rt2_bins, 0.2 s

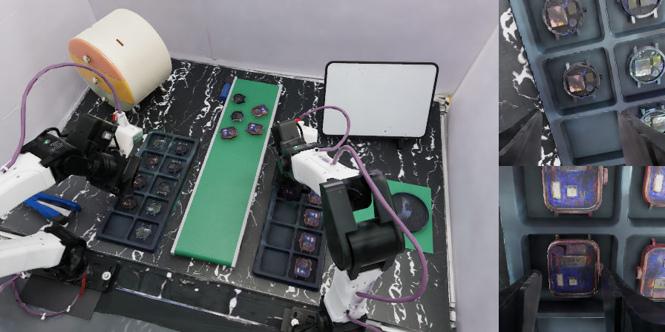R 332 -151 33, 48 -2 -88, -1 -100 1, 44. L 195 248 98, 47 -10 -88, -22 -98 -1, 54. Camera -192 -159 888, 54 13 -83, 23 -97 0

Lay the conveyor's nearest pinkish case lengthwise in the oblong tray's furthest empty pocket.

0 138 143 156 129 123 137 131 128 128 128 128 128 128 100
